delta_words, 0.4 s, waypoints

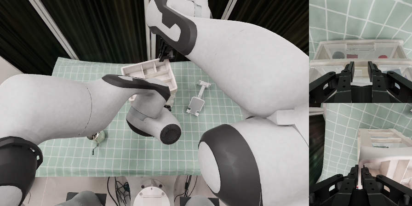R 37 601 461, -26 96 -8, 28 0 -96, 5. L 5 761 285, -15 81 57, -97 1 -26, 26. Camera 848, 1 93 38, 100 -1 0

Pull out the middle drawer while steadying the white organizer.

R left 1 down 1 tipaway 0 close 4 L up 1 near 4 tipaway 0 open 38
